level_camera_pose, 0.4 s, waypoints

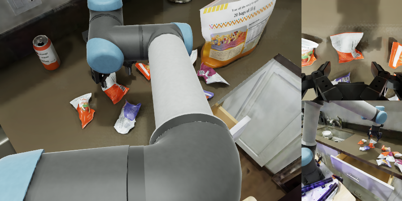R -113 662 486, -3 100 -3, 80 4 60, 81. Camera 746, 0 85 52, 100 1 0
R472666371497600497580504560081

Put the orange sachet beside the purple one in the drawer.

R466666374500600500576500565081
